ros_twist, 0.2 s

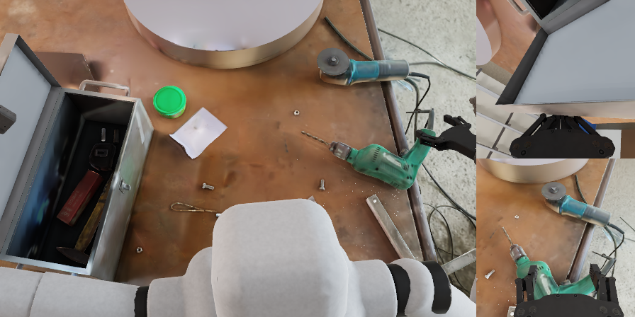R 359 -431 253, 74 31 -59, 40 -92 2, 72. L 509 547 381, 55 4 -83, -54 78 -32, 0. Camera -38 47 1151, 37 -2 -93, -9 -100 -1

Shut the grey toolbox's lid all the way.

right_twist: {linear: {x: 0.000, y: 0.000, z: 0.000}, angular: {x: 0.00, y: 0.00, z: 0.00}}
right_gripper: {position: 0.072}
left_twist: {linear: {x: -0.014, y: -0.052, z: 0.014}, angular: {x: -0.05, y: -0.02, z: -0.08}}
left_gripper: {position: 0.000}
